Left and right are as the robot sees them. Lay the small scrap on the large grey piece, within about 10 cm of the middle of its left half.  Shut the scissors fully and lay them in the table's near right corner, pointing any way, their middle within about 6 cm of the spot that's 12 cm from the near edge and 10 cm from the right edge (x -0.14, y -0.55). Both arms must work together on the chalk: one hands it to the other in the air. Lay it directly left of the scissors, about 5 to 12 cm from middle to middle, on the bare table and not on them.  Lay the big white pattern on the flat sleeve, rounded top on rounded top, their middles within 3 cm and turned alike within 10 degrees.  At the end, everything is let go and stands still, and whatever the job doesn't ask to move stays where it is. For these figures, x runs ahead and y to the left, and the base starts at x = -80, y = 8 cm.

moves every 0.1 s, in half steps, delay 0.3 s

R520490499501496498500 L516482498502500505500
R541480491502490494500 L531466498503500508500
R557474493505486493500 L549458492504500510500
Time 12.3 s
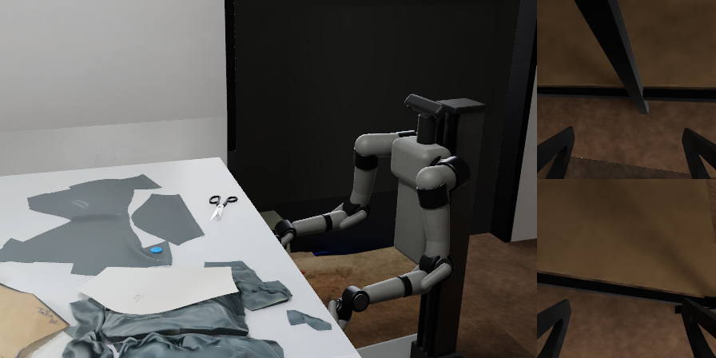C520 R469779749426566483462482591089e582726783 L524780618436565459464522591089e629727672

R568480491505484489500 L558460495507502509500
R572480493505484489500 L559458498509502510500
R551490492503488493500 L539476501506502507500
R551490491503488493500 L534476501506502507500
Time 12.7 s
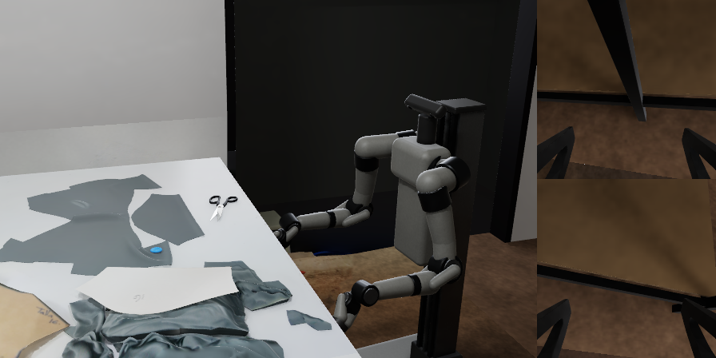C520 R475773748428567481457480588089e586727788 L529771617431561461463517591089e636728673

R564484491505486489500 L540460503508502512500
R570474487504484491500 L550446494506500513500
R549488490503488493500 L534472501504500506500
R553490491504488491500 L528474505507502505500
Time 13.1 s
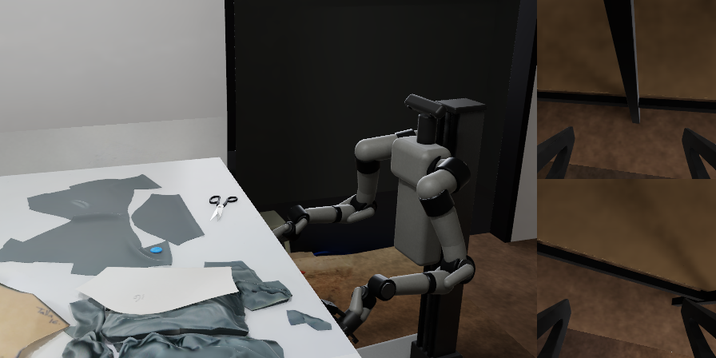C520 R485768748433571478450479584089e590727795 L537762616426557464462509592089e646730674

R564482491505486489500 L530454501507502509500
R570472487502482490500 L537434489504500512500
R548488494501488492500 L522464500505502509500
R560476496506486490500 L520450497503496503500
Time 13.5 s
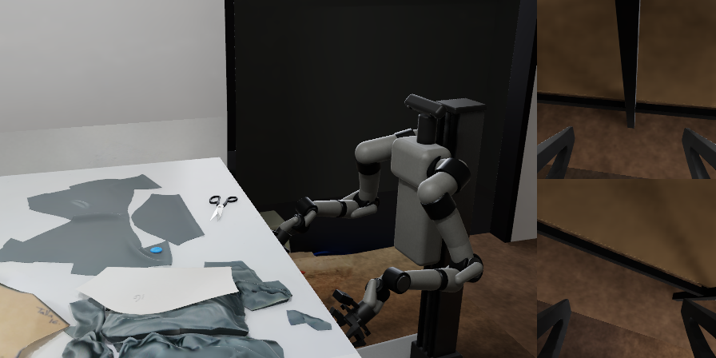C520 R494762747437574475443478579089e594726801 L544753615422552466462503592089e652730676

R581454492508480486500 L526418493501492503500
R580424483508472486500 L519382484495490507500
R559416498515472489500 L509384484498490506500
R538394502517470490500e390288585 L507386483500490506500
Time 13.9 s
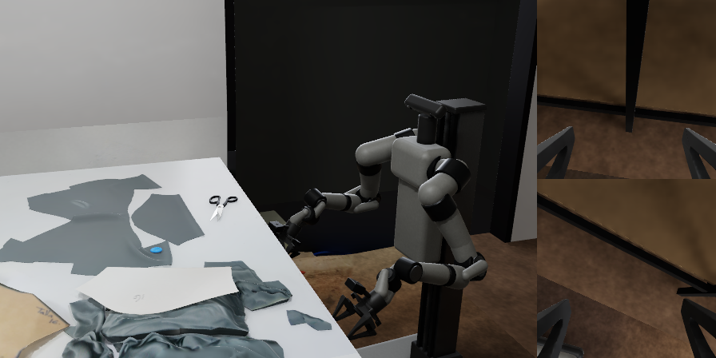C520 R507756745445578470434481572089e594721809 L550742614420550466460500592089e655730678

R524382503518468488500 L508376480498490506500e470456473
R505376498515470491495 L505368483496490505500e474454442
R494380500514474493495 L501372481494490504500
R500388494512474487500 L499380480496492498500
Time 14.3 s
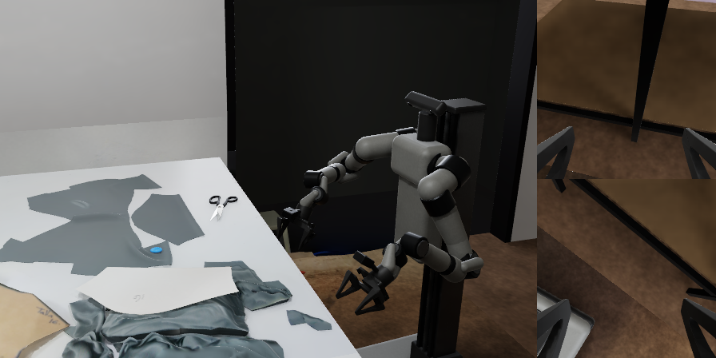C520 R519740742461585466418485556089e578694824 L552720610421546459454499589089e650727675

R502392490510474487500 L496380483500496496500
R501390487510472487500e471392482 L490374483508502486489
R499388487509472489500e480372481 L488380476507514483489
R497424497506486496500 L496416479500510489495
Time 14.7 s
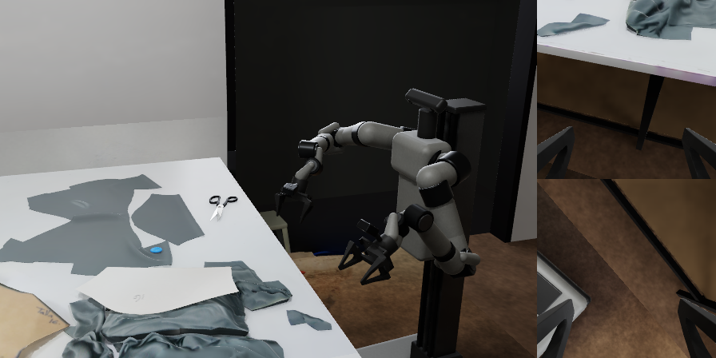C520 R518717741473590467409487538084e567668825 L553696607424545454449500586089e642718663

R497464503 L504464491501498492500
R509498504e504440502 L500496504506494491500
R508456497506488491494e499408491 L491454494505508487491
R499442502507490494494 L493448495505508489491
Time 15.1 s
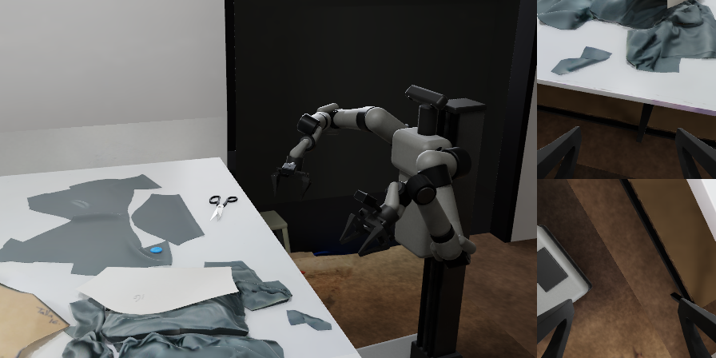C520 R517700739482593468404489524084e563650822 L552678603425552459453501588078e634702650

R491448496 L502456490501498492495
R510492496 L503486503506492491500
R509458493504488491500e496418488 L493454497507508488500
R505450493503488493500e496410488 L493448497505508489500
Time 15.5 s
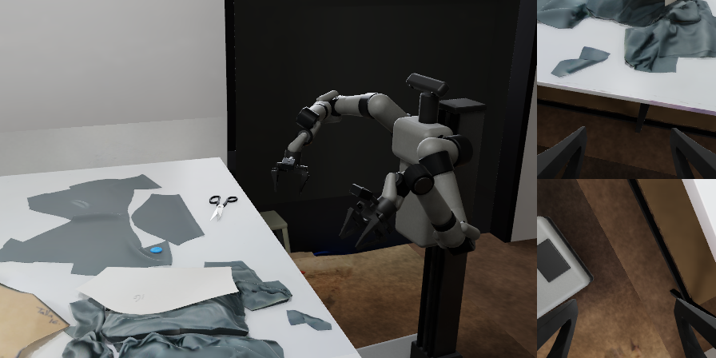C520 R517694739485594470402491520078e563637822 L551673602428558463455501589069e635691648

R493452491499494502500 L500454489499498491500
R500482494 L503484503503492493500
R513458494505488489500 L493454497507508488492
R509452493504488491500e494426487 L493450497507508488491
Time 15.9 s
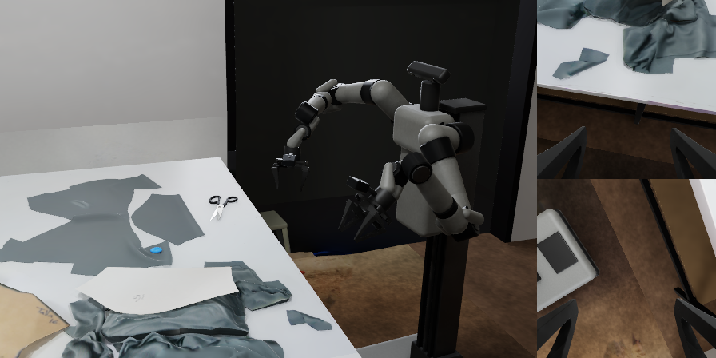C520 R517690739490595472401494515078e563627820 L550667602431564466457501590069e635679646

R498458488e496434490 L501452487499498493495
R505486493 L504482502503492493500
R510452491504488491500 L494456500510508487500
R507452492503488493500 L493452497507508488500
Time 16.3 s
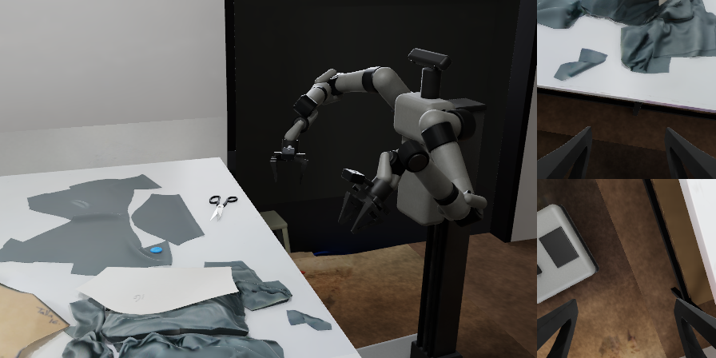C520 R517684738493596473401496510078e562617819 L549662601434569469458500591060e636666644

R502462490 L503450488499494491500
R504490495 L502482501500492494500
R512500498 L501498509502496494500
R510496496 L500492506
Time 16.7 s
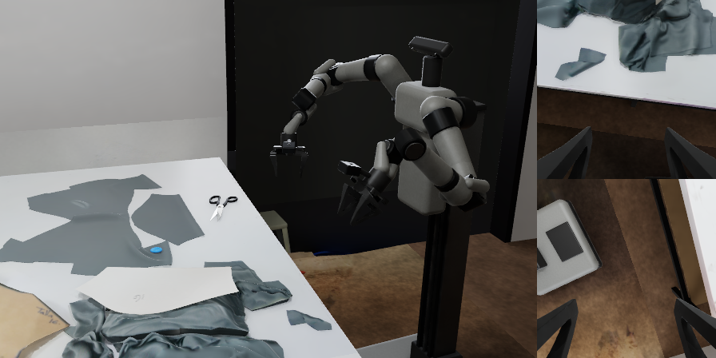C520 R517678738497597474400498505078e561608817 L548656600438574473460499592060e635655643

R509500495 L501494503
R505504498
R504506500
hold
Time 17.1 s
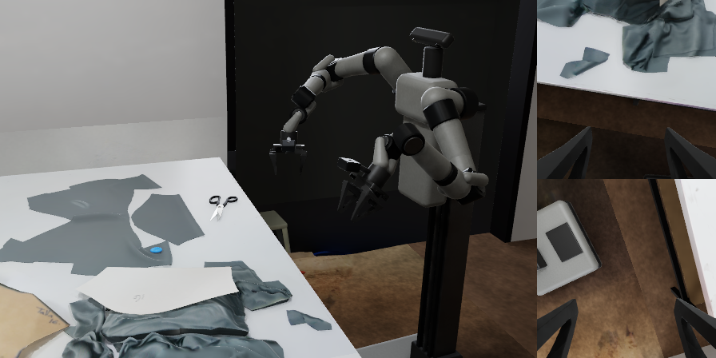C520 R517678738497597474400499505078e560605817 L548655601440575472458500591060e635652645

hold
B505499499
B510497499
B514496500
B517495500
B518494500
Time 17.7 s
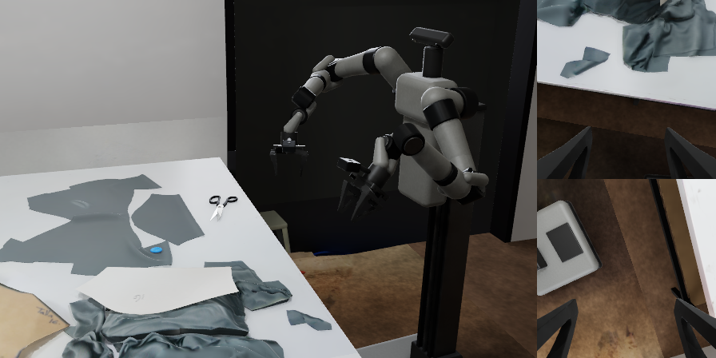C520 R517678737498597474400499505078e560605817 L548655601440575472458500591060e635652645

B518494500
B518494500
B518494500
B518494500
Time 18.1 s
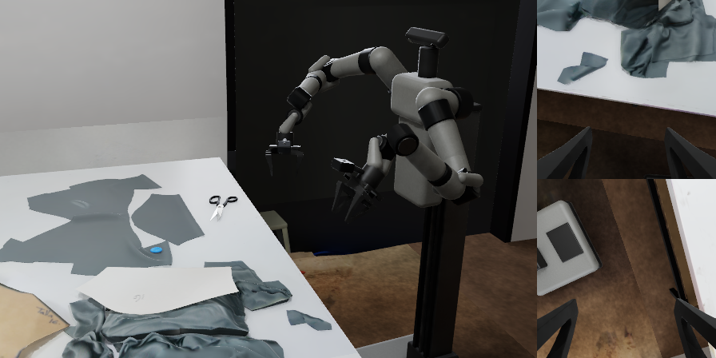C520 R513678737498597474400499505078e556605816 L544655600440575472458500591060e631652644

B518494500
B518494500
B518494500
B518494500
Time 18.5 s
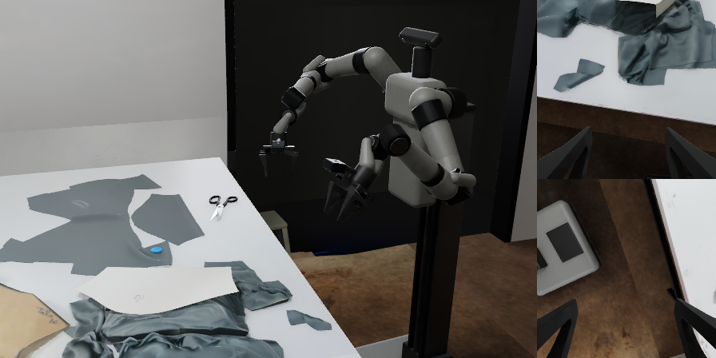C520 R508678736498597474400499505078e551605816 L539655600440575472458500591060e626652643

B518494500
B518494500
B518494500
B518494500
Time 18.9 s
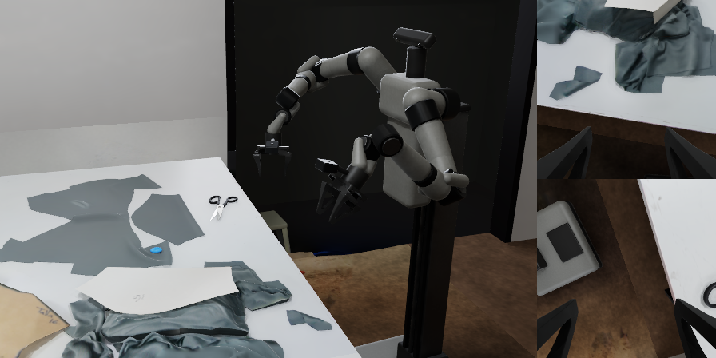C520 R503678736498597474400499505078e546605815 L534655599440575472458500591060e621652643

B518493500
B518493500
B518493500
B518494500
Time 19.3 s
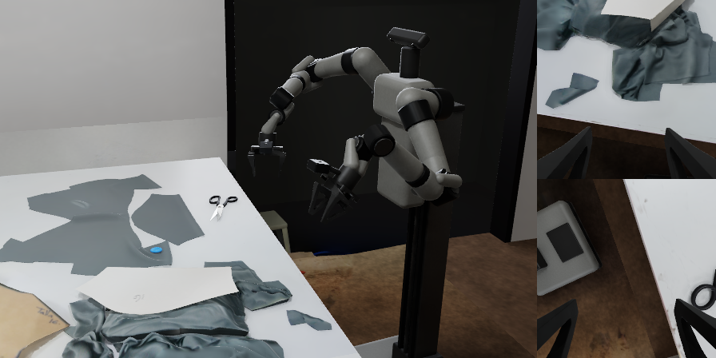C520 R499678735498597474400499505078e541605814 L529655599440575472458500591060e616652642

B518494500
B518494500
B518494500
B518494500
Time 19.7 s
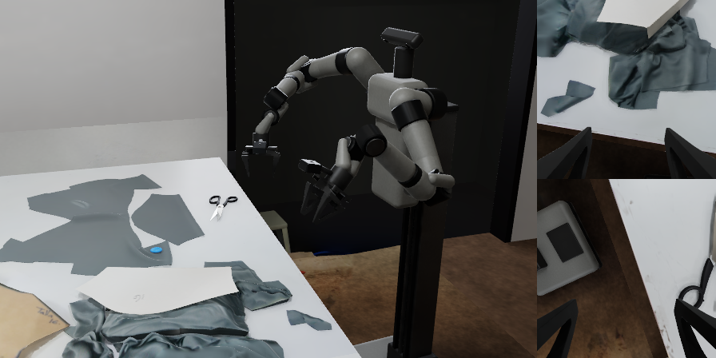C520 R494678735498597474400499505078e536605814 L524655598440575472458500591060e611652642

B518494500
B518494500
B518494500
B518494500
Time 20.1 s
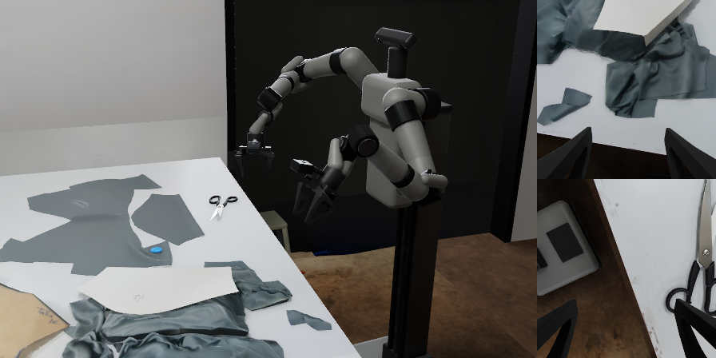C520 R489678734498597474400499505078e532605814 L520655598440575472458500591060e606652641

B518494500
B518494500
B518494500
B518494500
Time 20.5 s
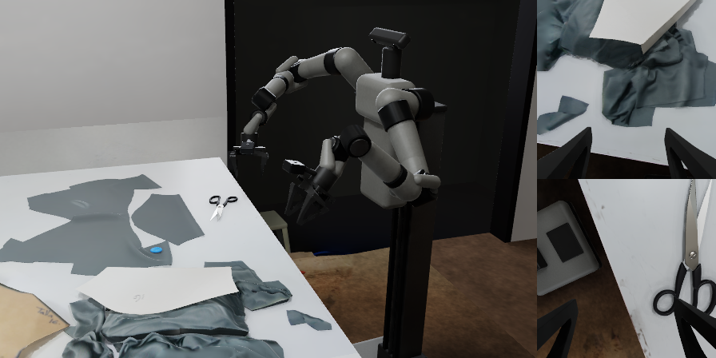C520 R484678734498597474400499505078e527605813 L515655597440575472458500591060e602652641

B518494500
B518494500
B518494500
B518494500
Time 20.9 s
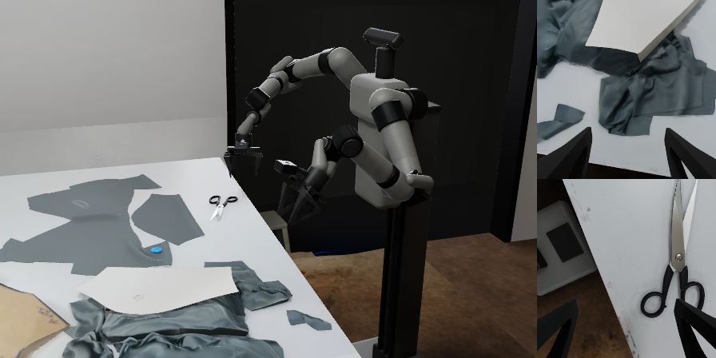C520 R479678733498597474400499505078e522605813 L510655597440575472458500591060e597652640

B518493500
B518493500
B518493500
B518494500
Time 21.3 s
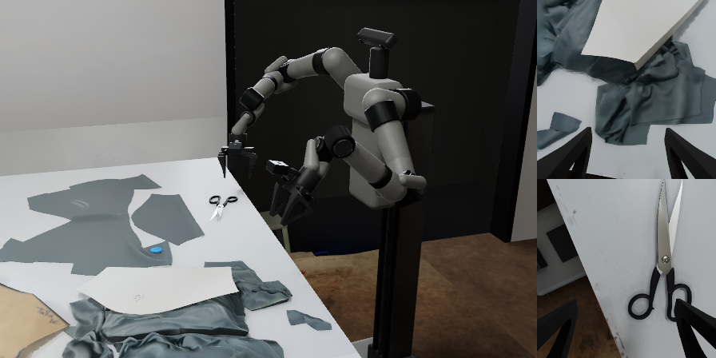C520 R474678733498597474400499505078e517605812 L505655596440575472458500591060e592652640

B518494500
B518494500
B513495500
B509497500
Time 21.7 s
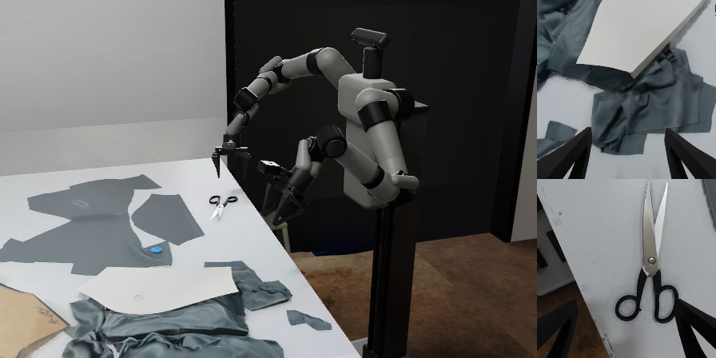C520 R470678732498597474400499505078e512605812 L500655596440575472458500591060e587652639

hold
hold
hold
hold
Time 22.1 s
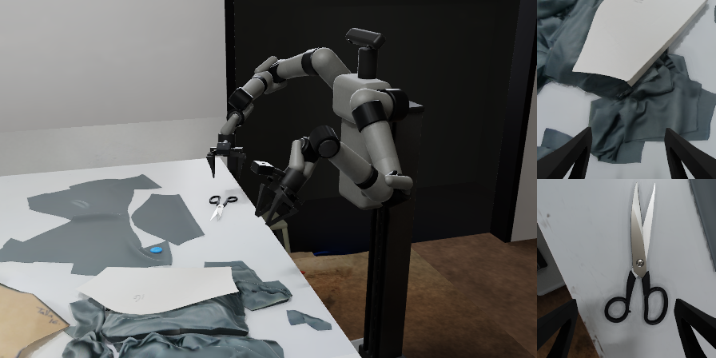C520 R466678732498597474400499505078e509605811 L497655595440575472458500591060e584652639

hold
R497504501500502500500 L502502490498508499500
R497510501501504498500 L504506480497514497500
R497514501 L511512461495524491500
R497516501503502497500 L514518450495532491500
R497516503503502499495 L522522440492534488500
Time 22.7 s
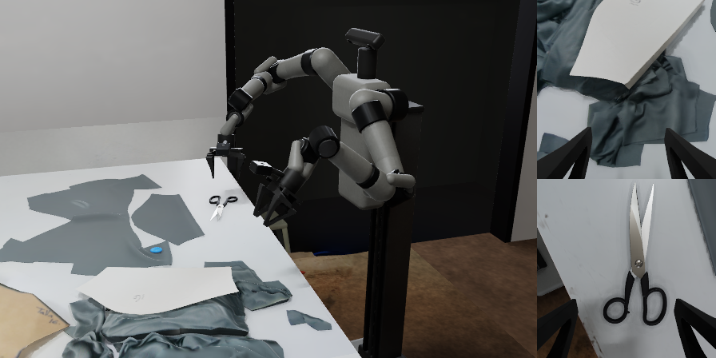C520 R466679732498597474400499505078e508605811 L496655595438574474462500592060e587648637

R500516504503504499495 L523524443491534485500
R500516506 L523526449493534486500
R497516507 L523524449493532486500
R495516507 L525524450493532486500
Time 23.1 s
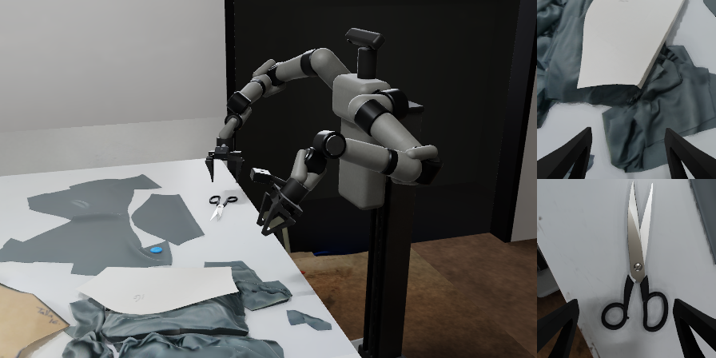C520 R465682731498597475400500506074e507608810 L497658586436576486484505599060e599629628

R496516505 L526522452494534487500
R497516503 L527512450493534486500
R497516503 L528510453493532486500
R496516505 L529512460494530487500
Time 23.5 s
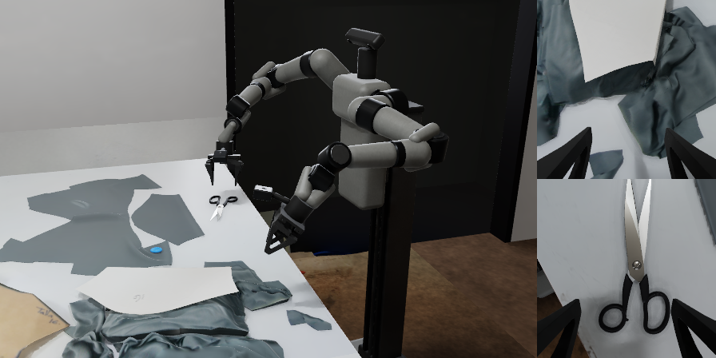C520 R464685732498597475400500508073e507609810 L501666577442581498509510599060e601617625

R497516503 L535524467497530486500
R497516503 L545534473499528482500
R497516503500498500500 L551540480502526479500
R499510504 L534524490502516486500
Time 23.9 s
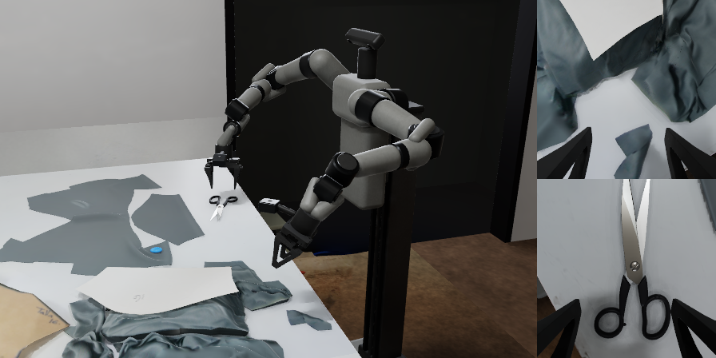C520 R463688733498597475400500508073e507611809 L507670568452587505533513593060e598614625

R499508504500498500495 L536524497503510486500
R499508504500498500495 L548530504505512483500
R498512506 L558536502506510481500
R500508504 L540524501503506486500
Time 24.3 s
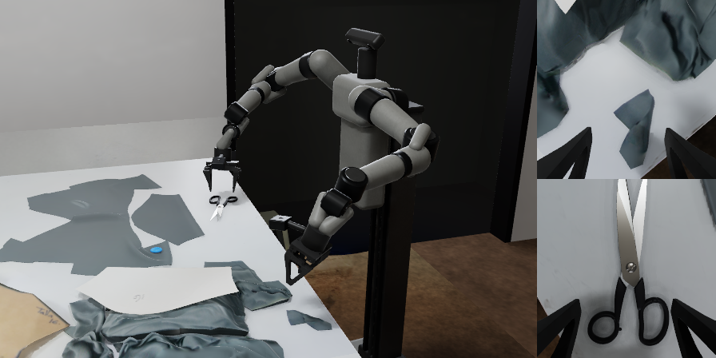C520 R462690733497597475400499507072e507612809 L516678564464593511548508587060e596617625

R504506501 L522524498502502494500
R504504500 L513528499
R504506501499498497500 L512532498501500496500
R501504503 L508530501
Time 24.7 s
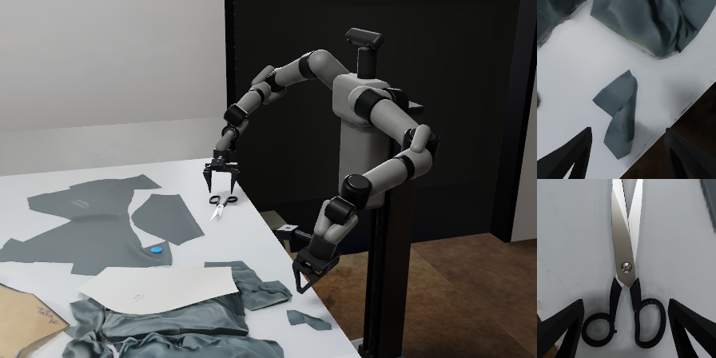C520 R461692733497597475400498507068e507613809 L523683565473595515554502584060e596618625

R502504505 L506522502
R500504506 L504514500
R502504505 L508514497
R502504505 L505514498
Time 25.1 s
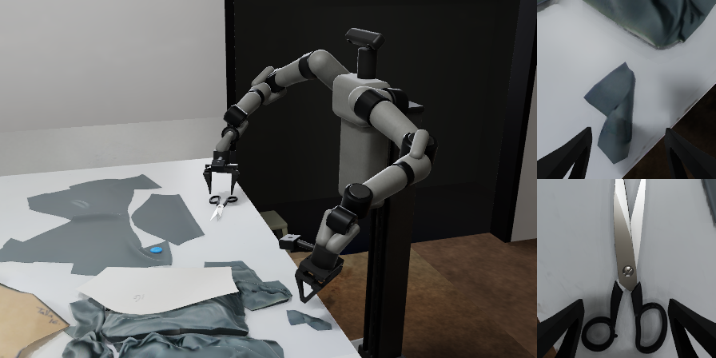C520 R461693733497597474400499506068e507613809 L524689565475596516555501584060e595620625

R503502503500498500500 L507516499
R503502503 L506516500
R502502505 L505510498
R502502505 L505504498
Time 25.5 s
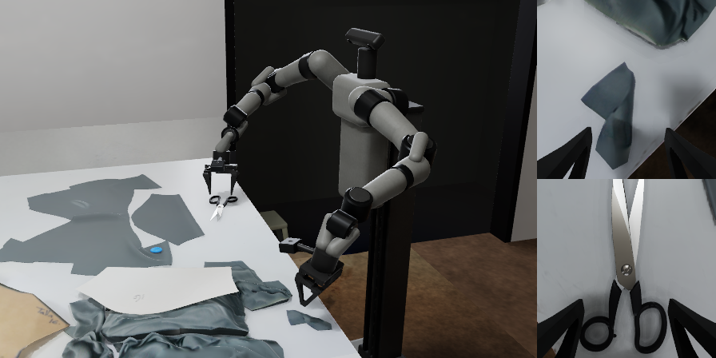C520 R461693733497596474400499506068e507613809 L525692565475595516555501584060e595622626

L505500498
L503498499
hold
L503496499
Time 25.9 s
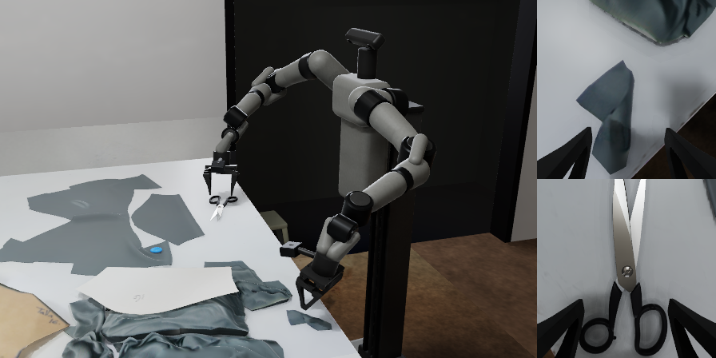C520 R461694733497596474400498505068e507613809 L525694565475596516555500584060e594623626

L503498499
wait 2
L504498491
L505500483501502498500
L503498482
L495496491
L497496490
L501496487502502501500
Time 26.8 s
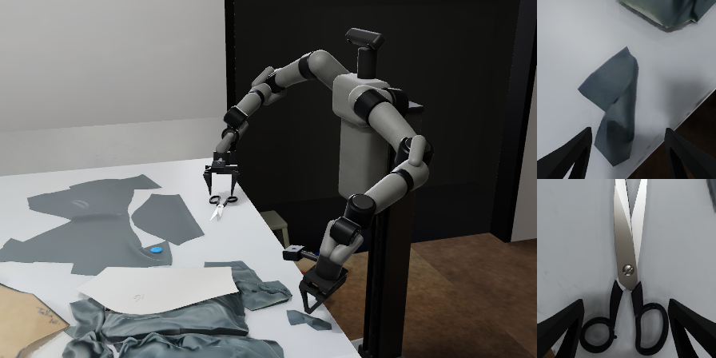C520 R461694733497597474400499505068e507613809 L527695562476596515555500584060e592624626

L499494487
L496494494
L495494502
L497496503
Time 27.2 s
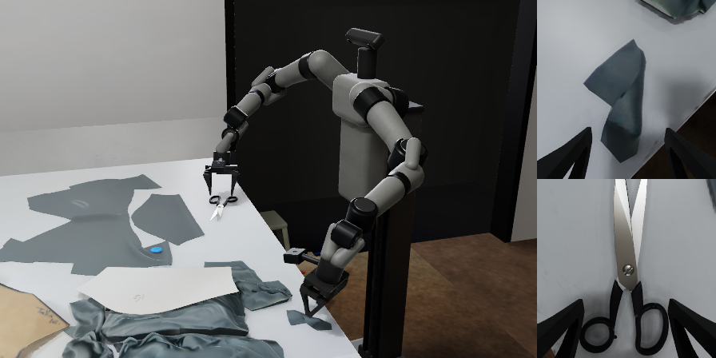C520 R461694733497597474400499505068e507613809 L527695560476596516556500583060e589625626

L499496502
L499494502
L499496502
L497494501
L497494501
hold
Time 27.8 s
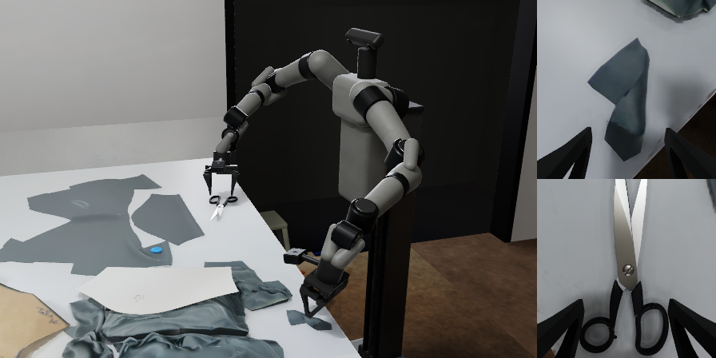C520 R461694733497597474400499505068e507613809 L527695559476596516556500583060e587626626

hold
hold
hold
R500504500 L500504500
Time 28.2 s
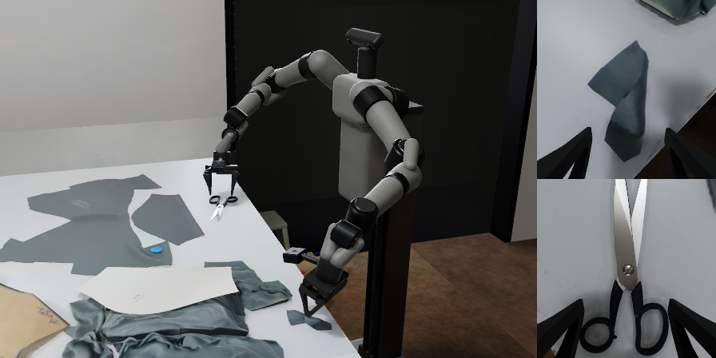C520 R461694733497597474400499505068e507613809 L527695559476596517556500583060e587626626

R499508502 L498510499
R500512500 L498516499
R498512499 L498516499
R496512499 L498514499
R497510497 L497512501
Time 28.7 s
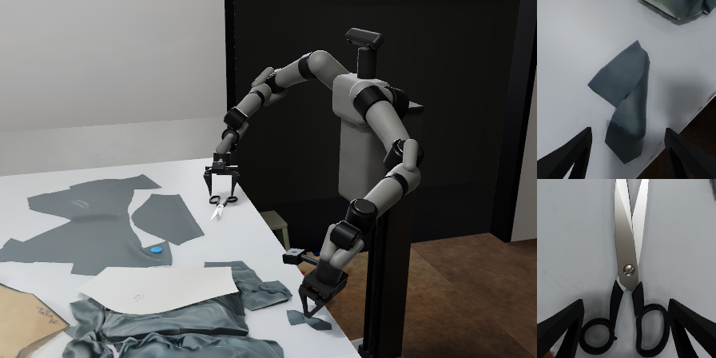C520 R462695734498597474400499505068e507614809 L527696559476596517556499583060e586626627

R499510493 L498514499
R500510494 L498514499
R500512494 L500514500
R498510495 L498512499
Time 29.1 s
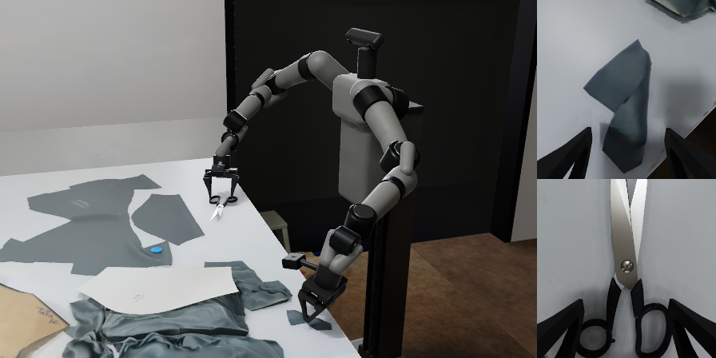C520 R461698735498597475400499505068e508615809 L526699560476596517556499583060e584628627

R498508495 L500510496e487492499
R497504492 L497508497e489490500
R497506492 L496506499
R497506492 L497508501
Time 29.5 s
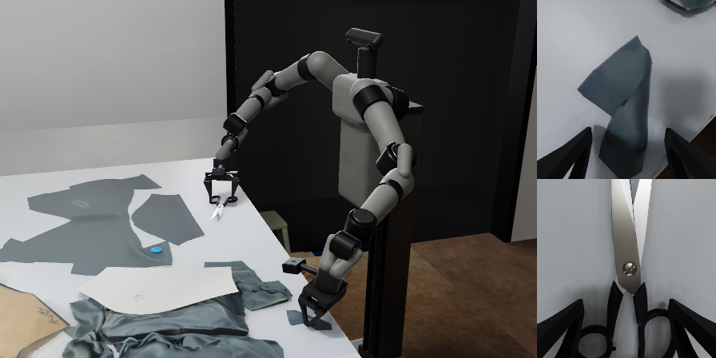C520 R462700735499597475400500505068e507616809 L527701560476596518556499583060e582629628

R498506495 L500512500
R498506495 L501512498
R496506494 L500512500
R500500500 L500500500 B500500500
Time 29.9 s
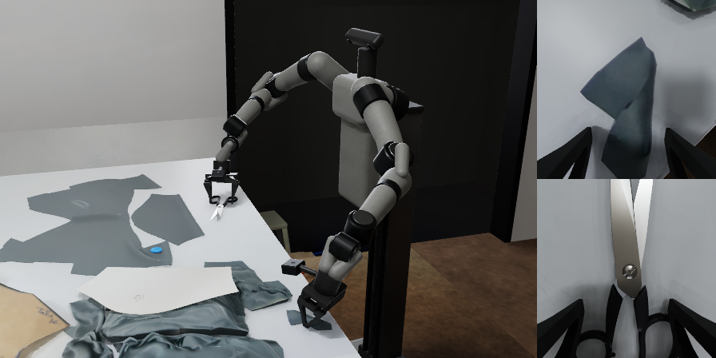C520 R462702735499597475400500505068e507617809 L526702559476595517556499583060e581628628

R500500500 L500500500
L500498496
L504500495
L497500503
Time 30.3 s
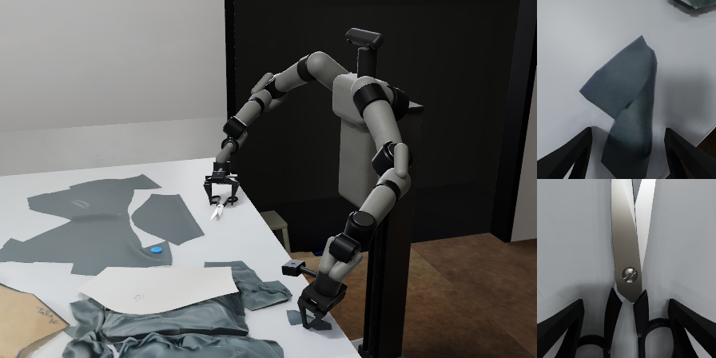C520 R461703734498597474400500505068e507618809 L526703559476595517556499583060e580628628

hold
hold
hold
R498498495
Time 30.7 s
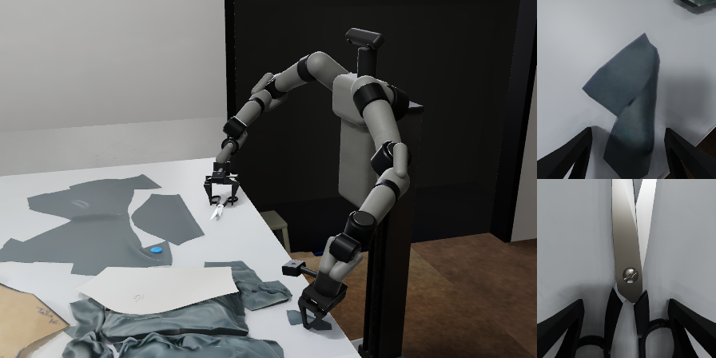C520 R461703734498597474400500505068e507618809 L526702559476596517556500583060e579628628

R497496490
R499498493
R499498493 L500500500
R498500499 L500502500
R500500500 L501502498
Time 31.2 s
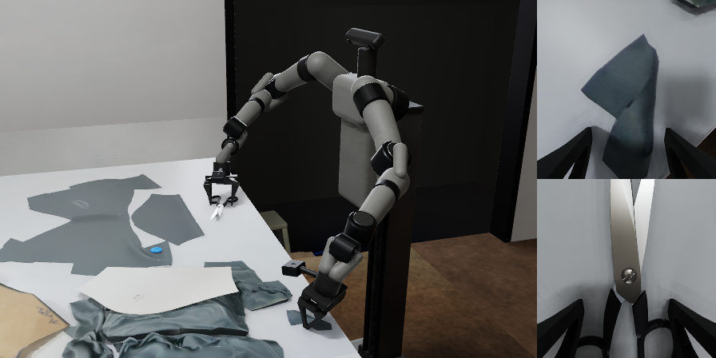C520 R461703734498597474400499505068e507618808 L526703559476595517556499583060e579628628

R500502500 L502502496
R500504500 L502506501
R500500500 L500500500
L500500500
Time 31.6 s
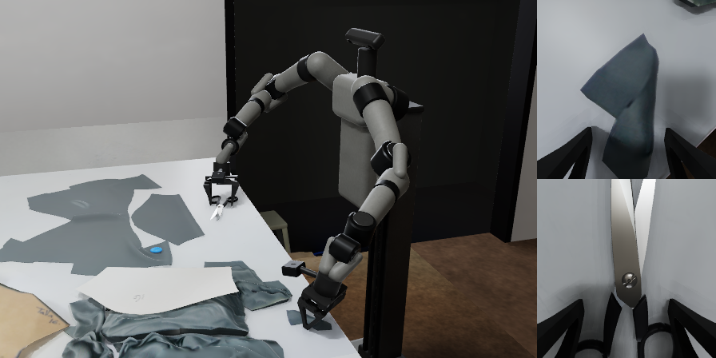C520 R461703734498596474400499505068e507618808 L526703559476596517556500583060e579628628

L501504503
hold
hold
hold
